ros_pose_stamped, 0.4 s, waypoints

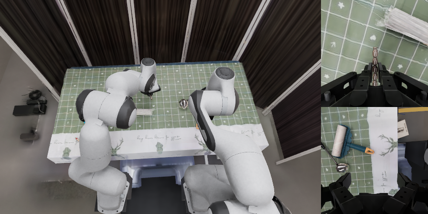R 336 -253 318, 3 -2 -100, -100 0 -3, 85. L 568 58 85, 0 0 -100, -39 92 0, 10. Camera -115 -8 1215, 46 -1 -89, 2 -100 1
right_pose: {position: {x: 0.3360, y: -0.2531, z: 0.3185}, orientation: {x: -0.708, y: 0.706, z: -0.019, w: 0.003}}
right_gripper: {position: 0.0849}
left_pose: {position: {x: 0.5685, y: 0.0579, z: 0.0848}, orientation: {x: 0.196, y: -0.981, z: -0.002, w: 0.001}}
left_gripper: {position: 0.0102}

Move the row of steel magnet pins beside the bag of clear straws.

left_pose: {position: {x: 0.5786, y: 0.0561, z: 0.0506}, orientation: {x: 0.197, y: -0.980, z: -0.002, w: -0.001}}
left_gripper: {position: 0.0004}
